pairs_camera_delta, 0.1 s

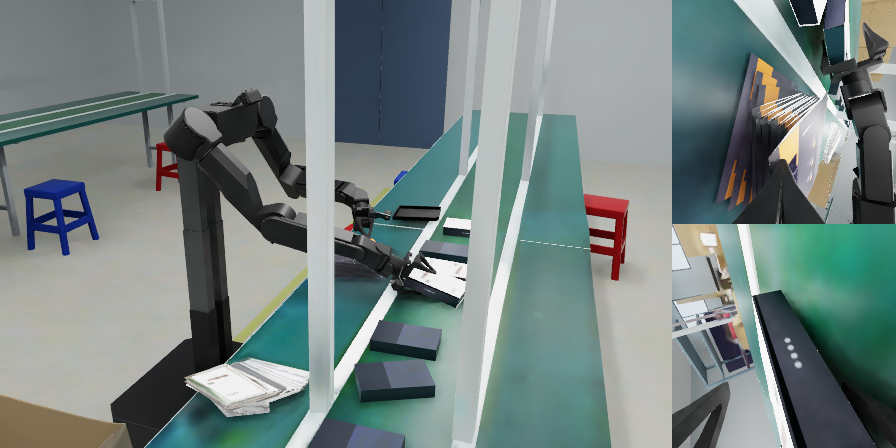R 273 176 1799, 89 46 6, -42 75 51, 86. L 110 41 2069, 15 76 -63, 9 -64 -76, 0. Camera 832, 0 -94 -34

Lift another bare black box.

R: position x=-4 y=+1 z=-11 rotation rx=+3.6 ry=-2.6 rz=+8.0 grip=+14 | L: position x=-5 y=-20 z=+5 rotation rx=-4.1 ry=-1.0 rz=-1.6
